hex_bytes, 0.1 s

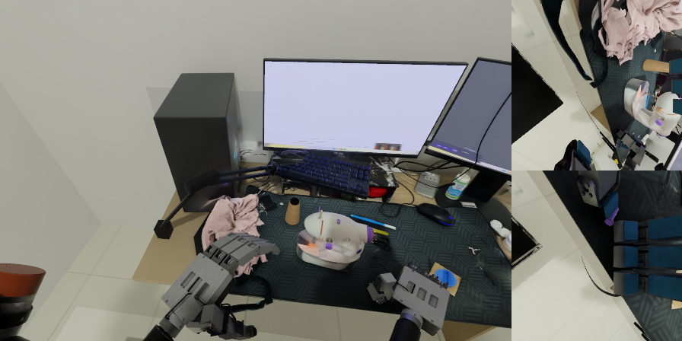R 373 739 286, -7 100 -1, -97 -7 -25, 7, tips -99 -73 131, -84 -88 118, -58 -102 111, -33 -118 108. L -22 589 216, 42 91 0, 10 -5 99, 145, tips -105 36 147, -158 206 126, -127 221 126, -95 235 127. Base. Camera 743, -1 66 75, 100 1 0

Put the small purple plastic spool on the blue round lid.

8117E380580B80D801F1580080080080080080080080080080080080080080080080080080000E800800800800800800800800800800800800800800804
